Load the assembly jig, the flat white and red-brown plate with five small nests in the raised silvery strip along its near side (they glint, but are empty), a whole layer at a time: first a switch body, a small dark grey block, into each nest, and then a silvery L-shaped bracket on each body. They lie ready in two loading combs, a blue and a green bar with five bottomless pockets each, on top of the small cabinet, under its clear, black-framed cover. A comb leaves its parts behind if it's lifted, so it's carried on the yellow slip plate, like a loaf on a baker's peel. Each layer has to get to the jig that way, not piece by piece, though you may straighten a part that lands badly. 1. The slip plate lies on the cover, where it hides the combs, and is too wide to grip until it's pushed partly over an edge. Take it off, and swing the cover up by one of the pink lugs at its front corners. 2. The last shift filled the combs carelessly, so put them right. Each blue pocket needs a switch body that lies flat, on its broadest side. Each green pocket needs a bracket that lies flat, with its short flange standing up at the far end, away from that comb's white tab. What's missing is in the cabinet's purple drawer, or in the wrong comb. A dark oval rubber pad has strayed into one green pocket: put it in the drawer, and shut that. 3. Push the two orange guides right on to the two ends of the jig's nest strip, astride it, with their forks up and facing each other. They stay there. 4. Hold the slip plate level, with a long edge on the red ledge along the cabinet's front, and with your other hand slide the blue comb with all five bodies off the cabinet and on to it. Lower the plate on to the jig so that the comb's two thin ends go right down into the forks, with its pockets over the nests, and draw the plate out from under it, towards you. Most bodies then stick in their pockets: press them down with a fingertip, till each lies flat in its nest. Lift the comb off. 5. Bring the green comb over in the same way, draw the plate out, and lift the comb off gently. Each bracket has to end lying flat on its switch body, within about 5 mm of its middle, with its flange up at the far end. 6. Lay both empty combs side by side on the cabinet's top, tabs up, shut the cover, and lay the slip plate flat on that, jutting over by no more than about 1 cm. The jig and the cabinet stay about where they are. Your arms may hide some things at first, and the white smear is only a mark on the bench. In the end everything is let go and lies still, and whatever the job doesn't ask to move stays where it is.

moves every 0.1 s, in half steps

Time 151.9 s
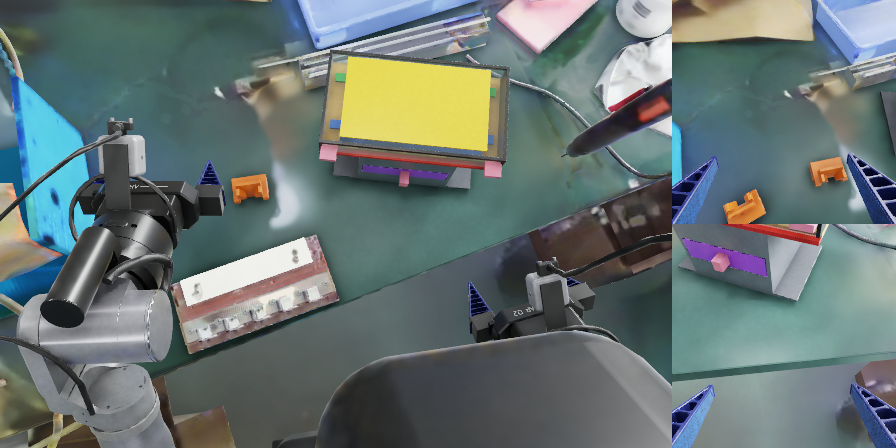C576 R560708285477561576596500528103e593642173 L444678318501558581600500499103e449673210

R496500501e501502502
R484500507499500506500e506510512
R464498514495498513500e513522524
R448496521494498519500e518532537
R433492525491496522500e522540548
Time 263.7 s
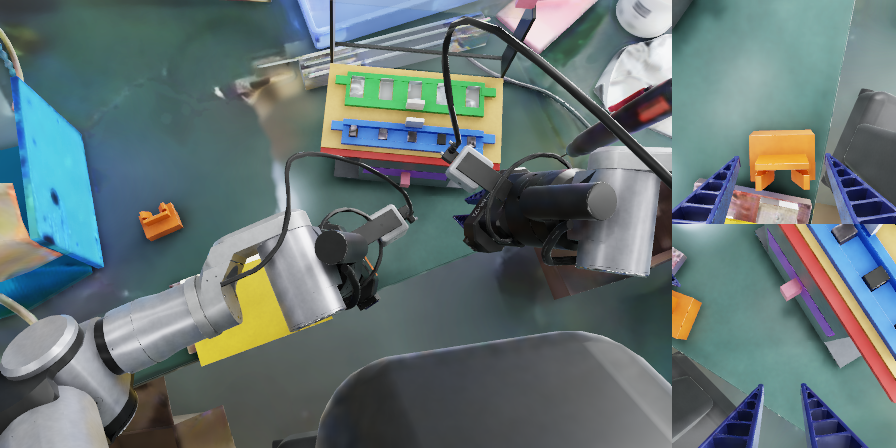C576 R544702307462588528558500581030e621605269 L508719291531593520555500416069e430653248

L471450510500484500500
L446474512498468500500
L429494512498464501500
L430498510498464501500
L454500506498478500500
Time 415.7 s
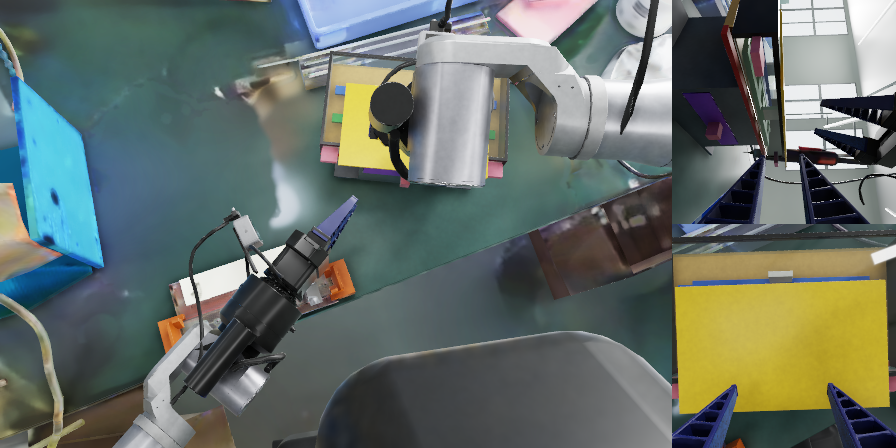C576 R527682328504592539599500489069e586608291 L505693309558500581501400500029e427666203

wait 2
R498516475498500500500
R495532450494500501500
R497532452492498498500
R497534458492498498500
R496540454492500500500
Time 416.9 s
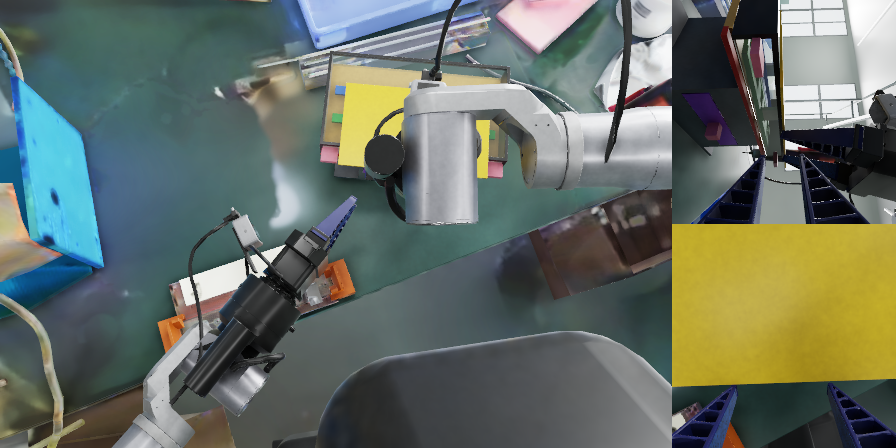C576 R527694318505594533599499489069e586614291 L505693309558500581500400500029e427666203

R501502529
R502500535
R500498535
R499498520
R498498508
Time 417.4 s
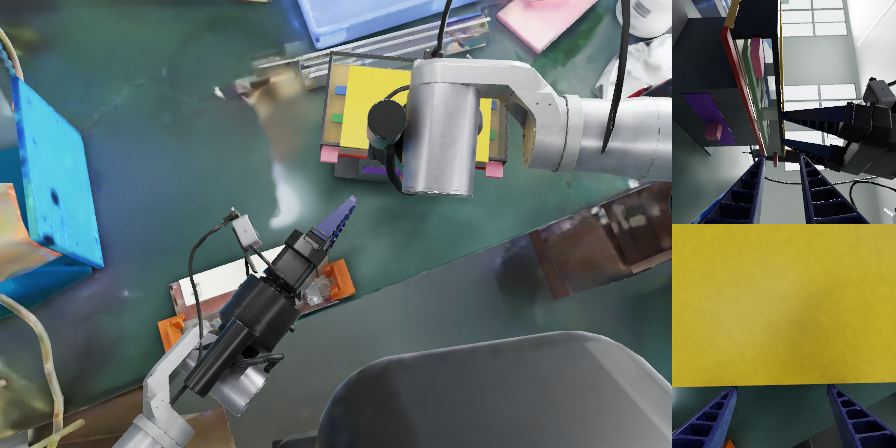C576 R527694325505594533599499488069e586614291 L505693309558500581500400500029e427666203

R497484497
R496468491
R496446499506498501511
R499434506508498500511
R497430512510500500516
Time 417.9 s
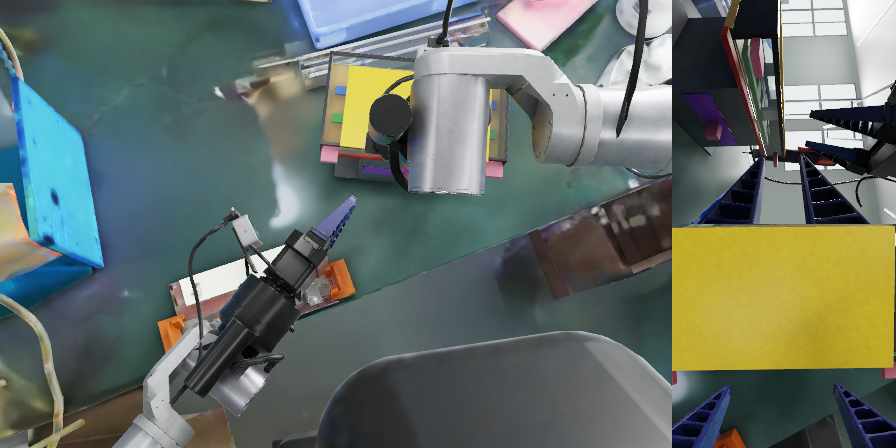C576 R527683324505593536599499489081e586609291 L505693309558500581500400500029e427666203

R497430512510500500511
R498458508506500499506
R497486503
hold
hold
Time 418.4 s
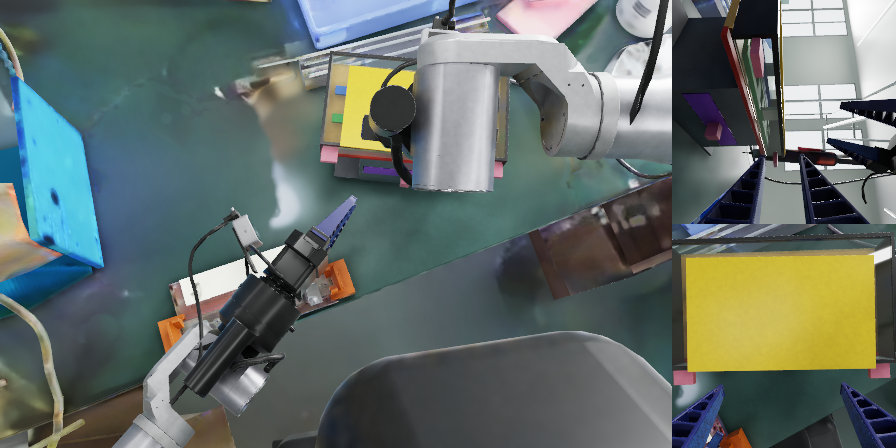C576 R527676326505592539599499489089e587605291 L505693309558500581500400500029e427666203

hold
hold
hold
hold
hold
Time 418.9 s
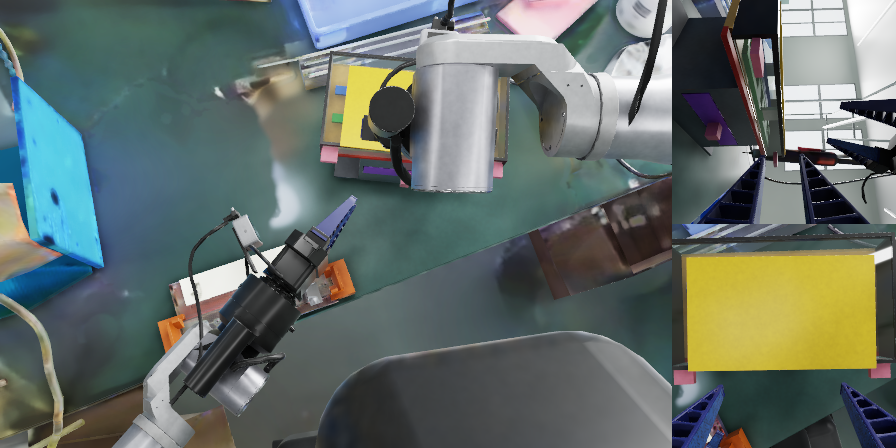C576 R527676326505592539599499489089e586605291 L505693309558500581500400500029e427666203

hold
hold
hold
hold
hold
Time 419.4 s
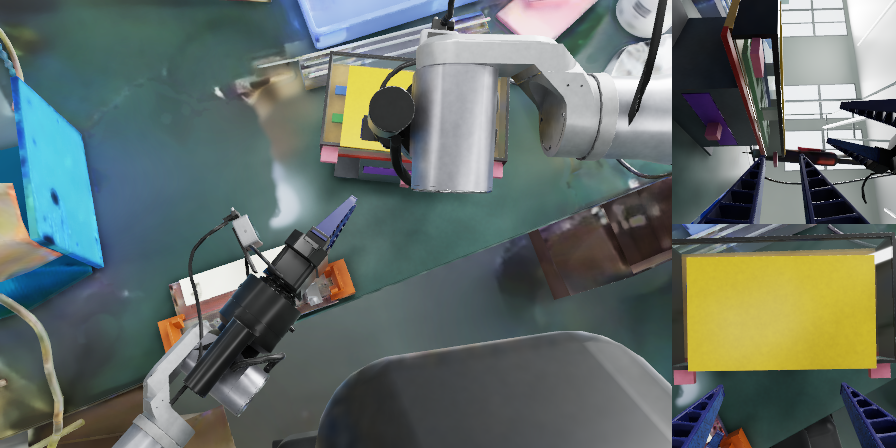C576 R527676326505592539599499489089e586605291 L505693309558500581500400500029e427666203

done
